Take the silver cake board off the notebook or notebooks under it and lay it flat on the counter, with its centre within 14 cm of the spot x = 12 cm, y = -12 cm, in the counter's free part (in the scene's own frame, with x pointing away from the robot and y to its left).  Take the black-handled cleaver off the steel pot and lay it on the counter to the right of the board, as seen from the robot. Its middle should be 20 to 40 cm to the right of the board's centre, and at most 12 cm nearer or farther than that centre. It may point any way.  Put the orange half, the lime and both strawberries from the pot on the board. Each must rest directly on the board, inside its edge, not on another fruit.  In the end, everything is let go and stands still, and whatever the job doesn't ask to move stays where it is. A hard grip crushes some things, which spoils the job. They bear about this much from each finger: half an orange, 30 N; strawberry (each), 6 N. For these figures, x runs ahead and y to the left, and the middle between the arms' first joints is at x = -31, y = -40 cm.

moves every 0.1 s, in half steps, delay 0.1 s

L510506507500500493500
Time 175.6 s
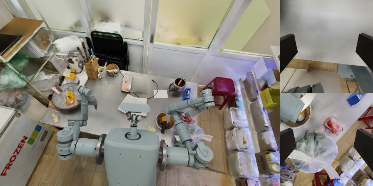C559 R604754356504596528584481551088e561751359 L399798384499600500600501493088e389797349

L522512514497504486500
L545524527494506470500
L565534540491508456500
L581542548490510446500
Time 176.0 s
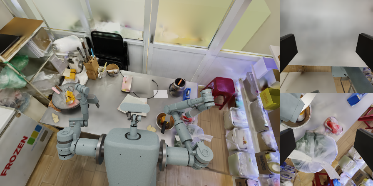C559 R604754356504596528584481551088e561751359 L407802390519598497598481491088e392798348

L593546556490510439500
L594548554487510436500e522510485
L595550555486508434500e518506490
L593548556488508435500
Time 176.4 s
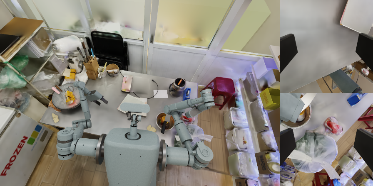C559 R604754356504596528584481551088e561751359 L427812403561578487577437488088e398800347

L591548557488510435500
L583542549488508442500
L572534543490506450500
L550522530493504467500
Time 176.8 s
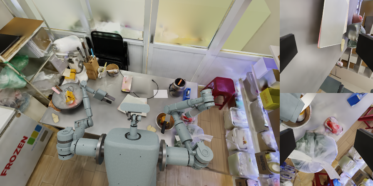C559 R604754356504596528584481551088e561751359 L445822414587543477542410491088e401797349

L528514516496504481500
L513506509499502490500
L505502503
hold
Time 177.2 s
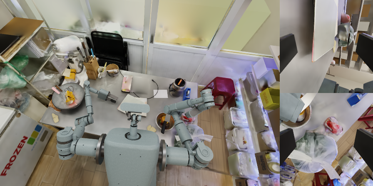C559 R604754356504596528584481551088e561751359 L450823416590535475534406492088e401794353

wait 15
L508504498
L518512498499500497500
L538522496499500494500
L557530494499500494500
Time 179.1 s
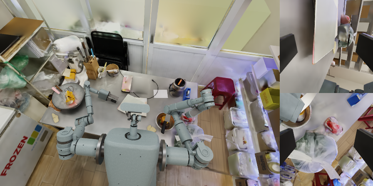C559 R604754356504596528584481551088e561751359 L453825417591533476532406492088e402795352

L552522491
L543512490
L541506489
L538500489
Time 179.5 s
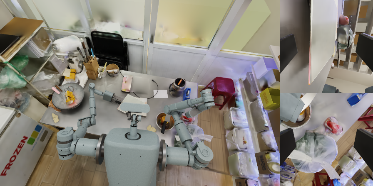C559 R604754356504596528584481551088e561751359 L464828415592531475530405492088e407797350

L533500490
L527500491
L513500494
hold
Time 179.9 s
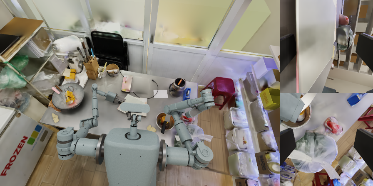C559 R604754356504596528584481551088e561751359 L469828413592531475530405492088e411798348

hold
hold
L500498500501500498460
L500496500501500498460
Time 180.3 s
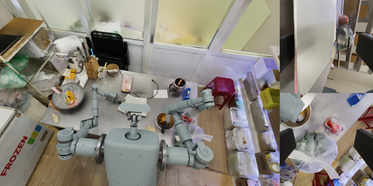C559 R604754356504596528584481551088e561751359 L469828413592531475530405492071e411798348

L499492502500500500460
L499486502500500500460
L499480502500500500461
L499478502500500500479
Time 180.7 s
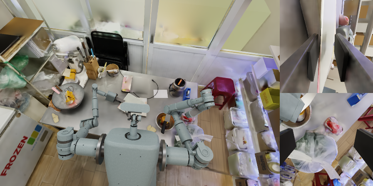C559 R604754356504596528584481551088e561751359 L469826413592531475529405491006e411798348

L499474502
L496476499
L493476503
L493476503
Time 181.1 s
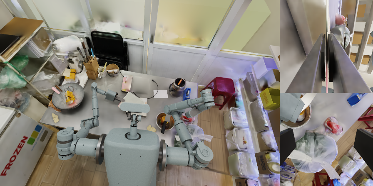C559 R604754356504596528584481551088e561751359 L469820414592530475529405491002e413797348

L492478502
L492478502
L493484503
L496490502
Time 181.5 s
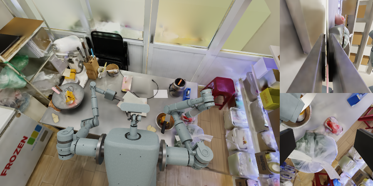C559 R604754356504596528584481551088e561751359 L468817414592531475530405492002e413797349

L497494501
hold
hold
hold
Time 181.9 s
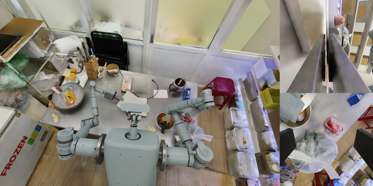C559 R604754356504596528584481551088e561751359 L467816414592531475530405492002e412798348

hold
L492498490500498500499
L483498479500496500499
L460498455500490500499
L445496435499484502499
L431496419501482503499
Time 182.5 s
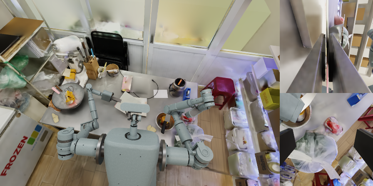C559 R604754356504596528584481551088e561751359 L458815406593532482532405494002e412803339

L422492408501480503499
L418494406499478504499
L419494409501478503499
L423504414501478503499
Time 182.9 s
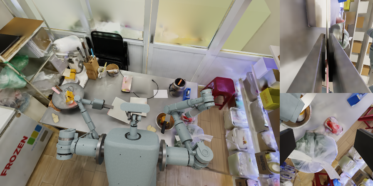C559 R604754356504596528584481551088e561751359 L441812386594534497534406499002e411812320

L429512418499478504499
L452534442498486503499
L469558463499492502499
L481550478
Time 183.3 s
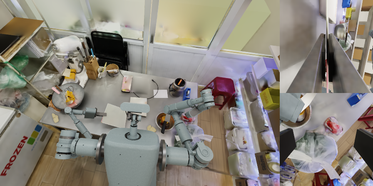C559 R604754356504596528584481551088e561751359 L430818373593536507536407502002e410816306

L492538487
L498528496
L498524499
L501514498
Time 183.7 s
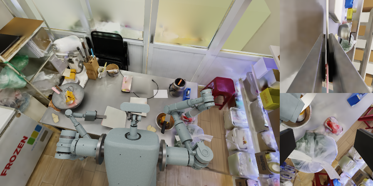C559 R604754356504596528584481551088e561751359 L429825372593536508536407503002e409817301

L501504498
hold
hold
L500500500500498500540
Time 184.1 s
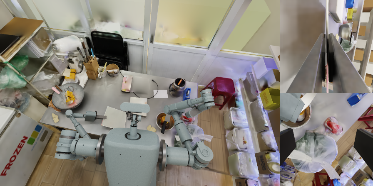C559 R604754356504596528584481551088e561751359 L429826372593536508536407504002e409817300

L500500500500498500540
L500500500500500500540
L500500500500500500522
L500500500500500500507
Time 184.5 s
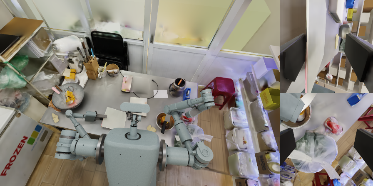C559 R604754356504596528584481551088e561751359 L429826372593536508536407504059e409817300

hold
hold
hold
L497510501500500507500
L496520499498500513500
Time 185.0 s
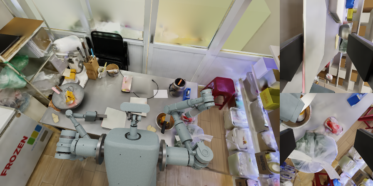C559 R604754356504596528584481551088e561751359 L429826372593537508537407503060e409817300

L494532498497500522500
L489540498497498529500
L479530496497500522500
L467516495498502511500
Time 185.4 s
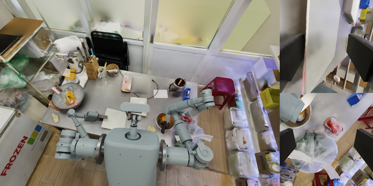C559 R604754356504596528584481551088e561751359 L427833371585552508552415505060e406817298

L462506496
L457502496
L456496498
L458490499
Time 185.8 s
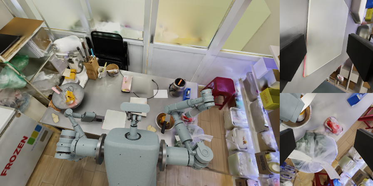C559 R604754356504596528584481551088e561751359 L418834371584554507554416506060e401817299

L456462498
L454436497
L452424500
L451420502
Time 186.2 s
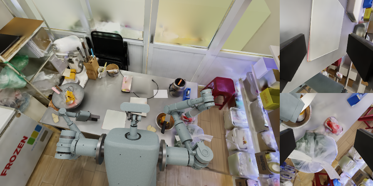C559 R604754356504596528584481551088e561751359 L408823369584554507554416506060e395816306

L464440500
L479464503
L492484502
L497498501
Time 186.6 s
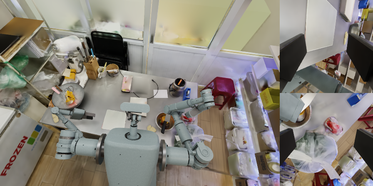C559 R604754356504596528584481551088e561751359 L403814369584554507554416506060e392814313

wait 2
Re500500500
R503500502496496499500e502498501
R507498507491490499500e505496503
R511498509488486500500e508494505
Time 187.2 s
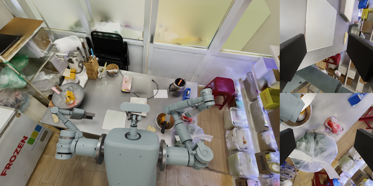C559 R604754357503597525582483555088e562751359 L403814369584554507554416506060e392814313

R512500510484482502500e508492505
R516500515482476502500e512488508
R518500519479472503500e514488507
R520500520478468505500e516486508
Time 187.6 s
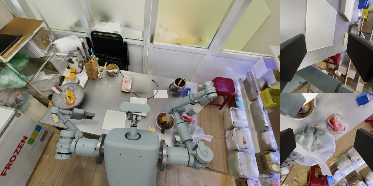C559 R607754360498599512571493570088e564749360 L403814369584554507554416506060e392814313

R521502523476464508500e518484509
R523504527475460510500e521482509
R523506527475454512500e521482509
R524510530473450516500e522480510
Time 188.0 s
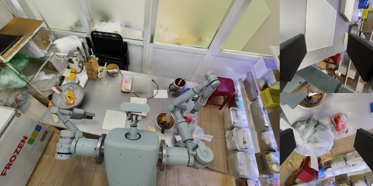C559 R612755366491599491545512588088e568746362 L403814369584554507554416506060e392814313

R522512531474448519500e523482508
R519514534476444522500e525480509
R517518535476442525500e527478510
R516520534477440528500e528478509
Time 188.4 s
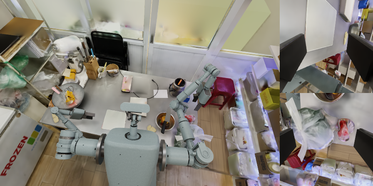C559 R616758373484593467502534594088e573741364 L403814369584554507554416506060e392814313

R513522535480436535500e529476510
R506524535481436536500e529476507
R501524534484436540500e529476507
R497526534484432542500e532476506
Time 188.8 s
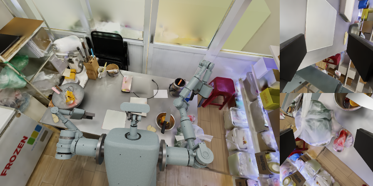C559 R618763380481582445447539576088e579736366 L403814369584554507554416506060e392814313

R492524531487434542500e530478505
R485522531489434546500e530476505
R481520528490434548500e531476504
R476518525491434547500e529476503
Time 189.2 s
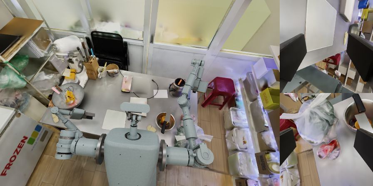C559 R615769387487571430408517535088e586731367 L403814369584554507554416506060e392814313

R473516523494438546500e527478503
R468512520495438547500e528478501
R467508517497440546500e526480500
R464504515495442544500e532478499
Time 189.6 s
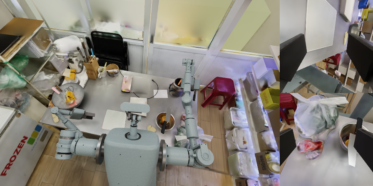C559 R608772391498565424402483487088e591727367 L403814369584554507554416506060e392814313

R466500511497444541500e532480499
R467498510498446539500e522484500
R465496506498450537500e523484498
R466492504498454532500e523486498
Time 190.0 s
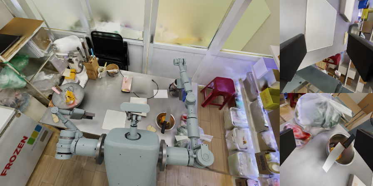C559 R600771393510564424425454452088e597723367 L403814369584554507554416506060e392814313

R472490503500458529500e523488498
R471492500500462529500e523490498
R477492499499468523500e516490498
R481492500501474517500e510492499
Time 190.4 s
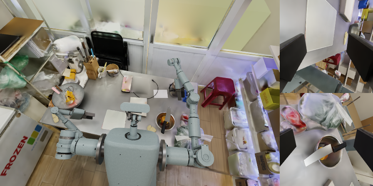C559 R595770394518567428453441434088e601721367 L403814369584554507554416506060e392814313

R486492500500478514500e510494499
R491494499500484512500e506494499
R494498498499492504500e504498501
Re500500500
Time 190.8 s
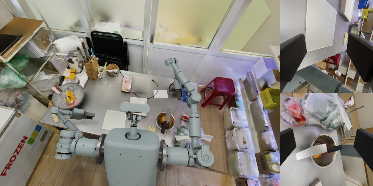C559 R592768394521568430466438429088e602719367 L403814369584554507554416506060e392814313

hold
hold
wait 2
R494504494502494504473
R492510487503486509473
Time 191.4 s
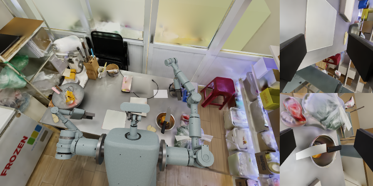C559 R591769393522569431468438428072e605720366 L403814369584554507554416506060e392814313

R484520473508472520489
R476528460511460527500
R471534450515450531500
R465542444516444537500
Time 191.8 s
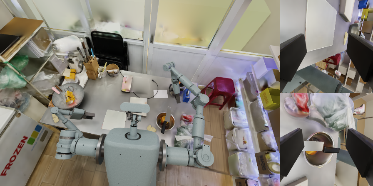C559 R586774386526580445502443418062e619723363 L403814369584554507554416506060e392814313

R465542441516442537500
R466542442516444537500
R463542443516442537500
R465542441516442537500
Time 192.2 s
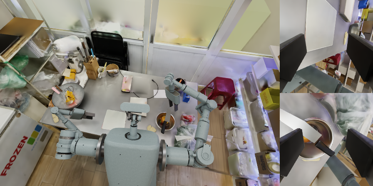C559 R577784373520592467553461425062e633732356 L403814369584554507554416506060e392814313

R462542442516442537500
R462542442516444537500
R467540448516444534500
R475538457516446534500
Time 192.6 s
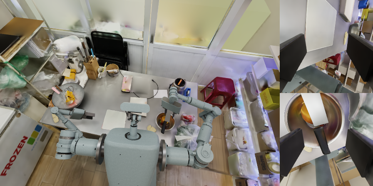C559 R569792362503599485588490454062e643743348 L403814369584554507554416506060e392814313

R481550464508470520500
R485564469503492507500
R490552479e513506487
R499536490e514486493
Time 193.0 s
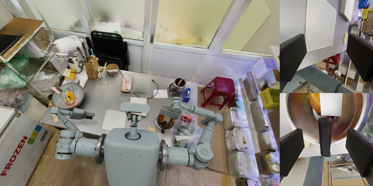C559 R565804355495599488594501467062e648750342 L403814369584554507554416506060e392814313

R503516499
R503504499
hold
hold
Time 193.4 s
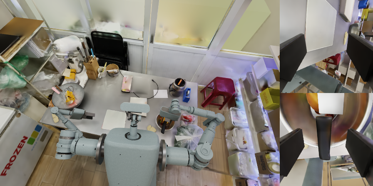C559 R565806355496599489594500467062e650750341 L403814369584554507554416506060e392814313

R499514502
R498528503
R499540502
R498546499e507492497
R499540494e510480499
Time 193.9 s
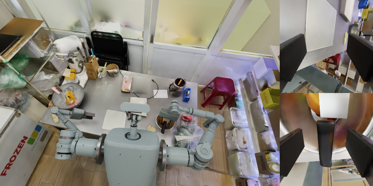C559 R564814355495599489594501467062e650751340 L403814369584554507554416506060e392814313

R506532494
R501516498
hold
hold
